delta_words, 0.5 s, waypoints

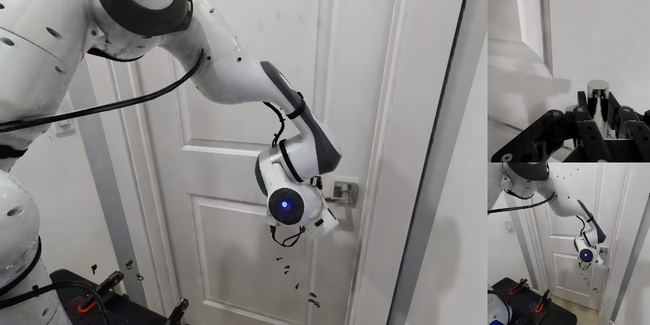R 214 425 704, 42 44 80, 15 -90 42, 20. Camera 690, -1 39 92, 100 3 0

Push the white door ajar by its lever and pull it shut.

R left 21 up 1 near 38 tipaway 1 cw 2 tipright 1 close 20
